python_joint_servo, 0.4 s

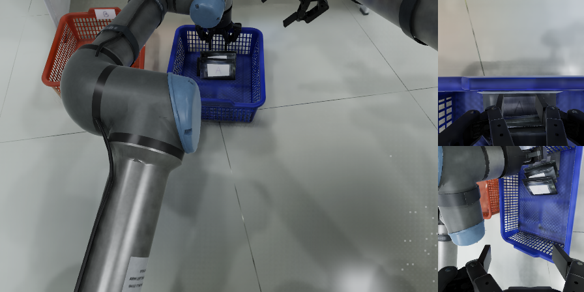R joints -82 -118 -75 -65 134 16, 702 -147 279, 4 70 -71, -4 -71 -71, 78. L joints -103 -158 -27 -72 93 -10, 887 -22 47, 22 -1 -98, -6 -100 -1, 44. Camera 0 -3 703, 60 -2 -80, -1 -100 2
right.servo_j([-1.423, -2.067, -1.315, -1.127, 2.339, 0.277])
right.gripper.move(0.078)
left.servo_j([-1.797, -2.761, -0.474, -1.260, 1.616, -0.171])
left.gripper.move(0.044)

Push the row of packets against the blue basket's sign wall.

left.servo_j([-1.798, -2.771, -0.465, -1.259, 1.615, -0.171])
